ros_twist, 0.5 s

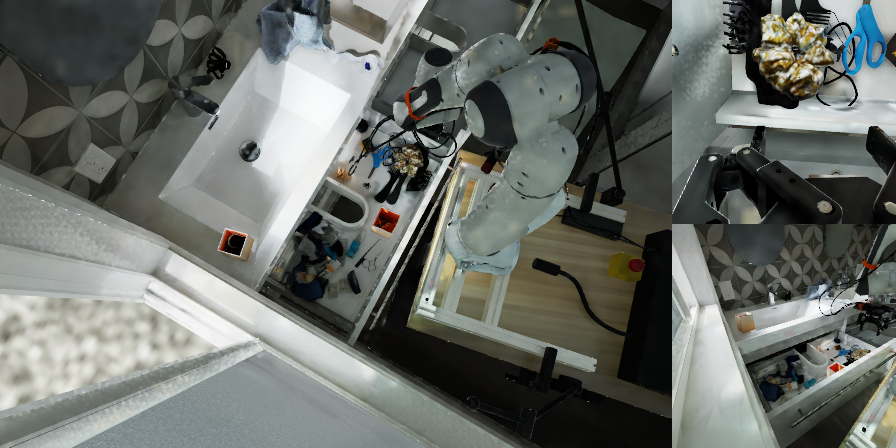R 252 -301 -110, -6 9 -99, 99 -13 -7, 88. Camera 303 345 1194, 7 -20 -98, -94 -33 0

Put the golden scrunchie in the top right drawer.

twist: {linear: {x: -0.013, y: 0.111, z: -0.029}, angular: {x: -0.01, y: 0.05, z: 0.01}}
gripper: {position: 0.088}
